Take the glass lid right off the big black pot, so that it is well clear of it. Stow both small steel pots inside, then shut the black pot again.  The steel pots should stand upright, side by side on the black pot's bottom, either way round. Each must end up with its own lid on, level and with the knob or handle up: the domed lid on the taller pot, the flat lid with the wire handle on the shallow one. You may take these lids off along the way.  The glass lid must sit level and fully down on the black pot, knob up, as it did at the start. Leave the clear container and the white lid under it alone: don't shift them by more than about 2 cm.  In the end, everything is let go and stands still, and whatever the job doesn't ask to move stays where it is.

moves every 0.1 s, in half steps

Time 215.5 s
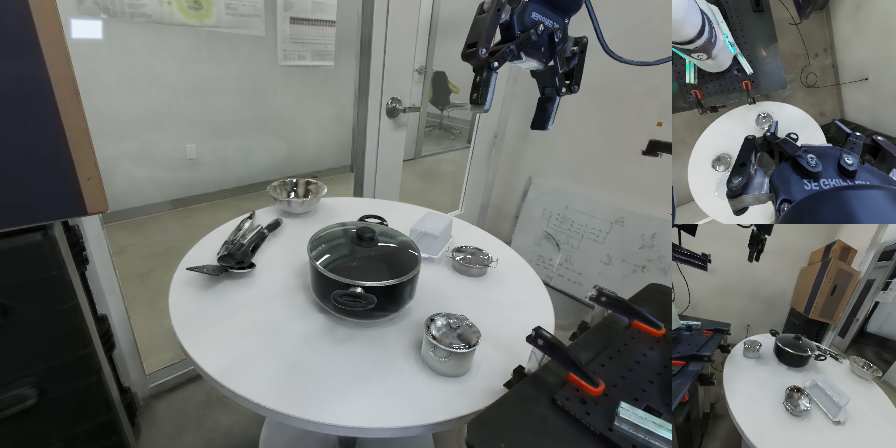C527 R547525346485595472410475465085e648440290

R483512534508498494500
R464526570516498491500
R445546620526496486500
R430560654532494483500
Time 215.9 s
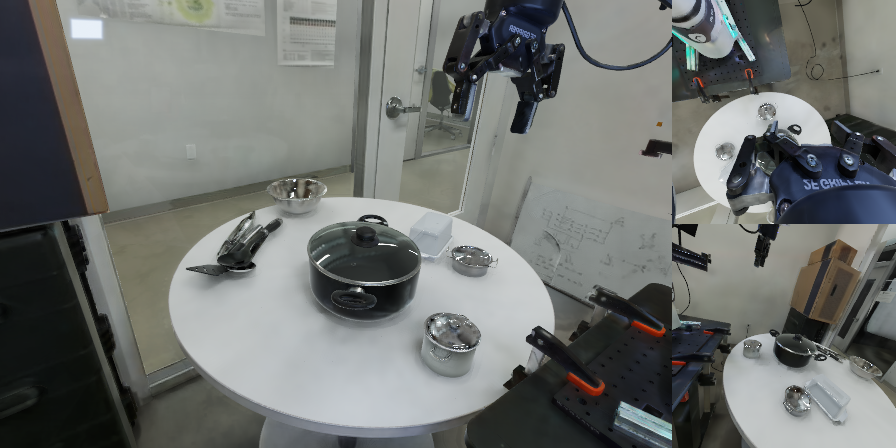C527 R543529356487598482409481462085e642437294

R421572677535492481500
R416580686538492482500
R416582684534490493500
R417580677531490501500
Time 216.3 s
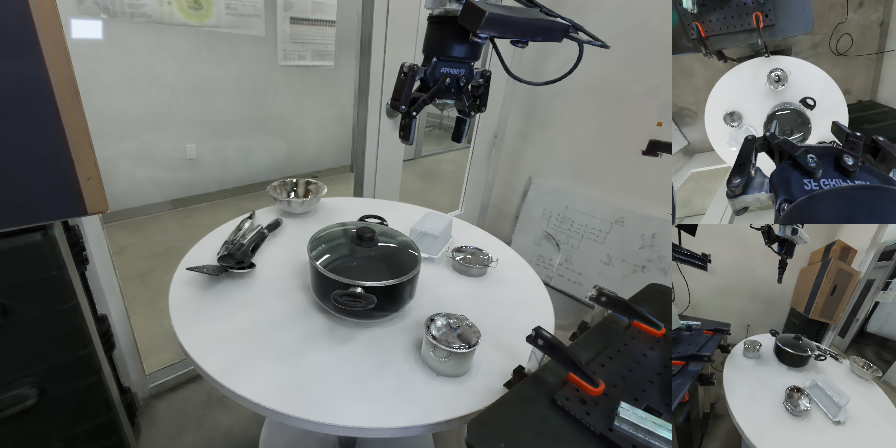C527 R534541382493600502411495455085e624431310

R420578671528488507500
R426576669527488512500
R428584663526488512500
R431592660526488512500
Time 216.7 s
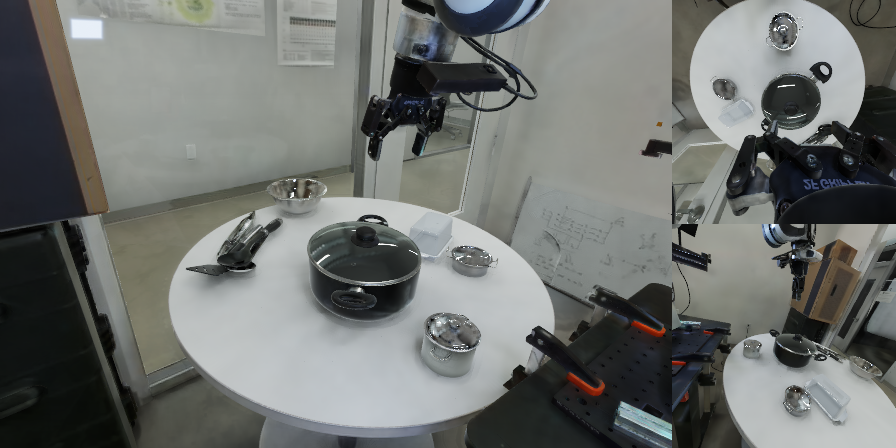C527 R525553406487598517414498449085e611432329

R438610643523490511500
R443624630518490511500
R458626590510494508500
R470622558506496504500
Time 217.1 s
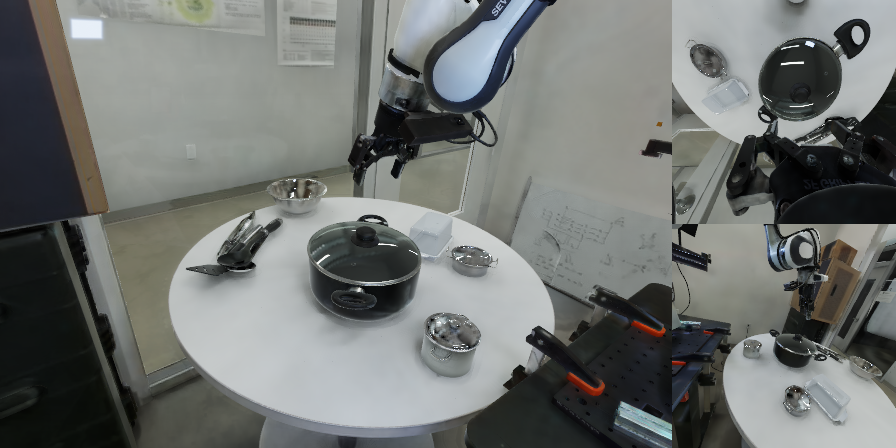C527 R520571422482595525417499444085e601439348

R482596524503498501500
R487572501499500498500
R493544494
R496526495498502496500
